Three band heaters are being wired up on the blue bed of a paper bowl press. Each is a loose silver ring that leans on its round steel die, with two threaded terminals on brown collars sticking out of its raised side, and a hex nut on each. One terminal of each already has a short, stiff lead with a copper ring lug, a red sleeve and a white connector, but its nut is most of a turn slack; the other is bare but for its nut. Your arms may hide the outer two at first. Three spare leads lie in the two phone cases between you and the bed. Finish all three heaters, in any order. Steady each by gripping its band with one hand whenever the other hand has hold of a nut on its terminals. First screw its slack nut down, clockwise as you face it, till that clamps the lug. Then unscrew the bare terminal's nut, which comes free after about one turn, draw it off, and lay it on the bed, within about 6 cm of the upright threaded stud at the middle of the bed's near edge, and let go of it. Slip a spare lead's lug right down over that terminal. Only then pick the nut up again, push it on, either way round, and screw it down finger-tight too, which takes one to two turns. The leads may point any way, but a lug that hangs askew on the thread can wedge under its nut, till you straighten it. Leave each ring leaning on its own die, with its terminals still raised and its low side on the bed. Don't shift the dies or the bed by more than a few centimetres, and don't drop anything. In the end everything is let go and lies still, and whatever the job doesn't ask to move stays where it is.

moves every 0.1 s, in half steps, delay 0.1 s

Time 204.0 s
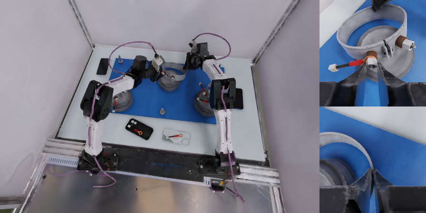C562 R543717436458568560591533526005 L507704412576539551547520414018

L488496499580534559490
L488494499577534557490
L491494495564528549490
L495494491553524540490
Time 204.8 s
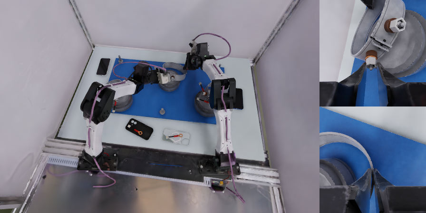C562 R543718435459569560591533525005 L507705412575539553513570430017

L499494488512508513490
L499492488509506511490
L499494488509506509490
L499492488507504507490
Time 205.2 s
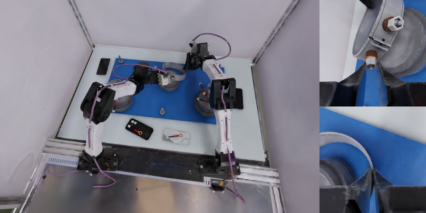C562 R543718435458569560591533525005 L507705412575539553510573432017

L499494490505504505490
L501494494
R503498506 L502494496
R503498506 L502496496
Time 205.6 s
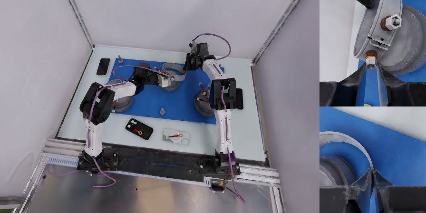C562 R543718434457569558590534526005 L507705411575540553506575434017

R503498508 L502496498
R505496507 L502496498
R505496507 L502496498
R505496507 L502496498
R503496508 L502496500
R503496508 L502496498
R503496508 L502496500
R503496508 L502496500
R503496508 L502496500
R503496508 L502496500498500496540
R503496506 L502496500498500496540
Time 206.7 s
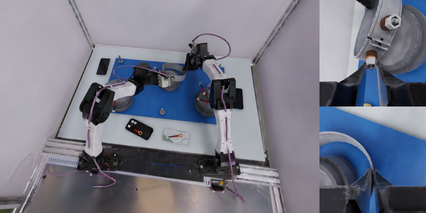C562 R542718434457569558590535526005 L507705411575541553506575434020

R501496506 L487490493498498496538
R501496506 L469488494500496498505
R503496506 L464482484507486509500
R503496506 L469474478516478518500
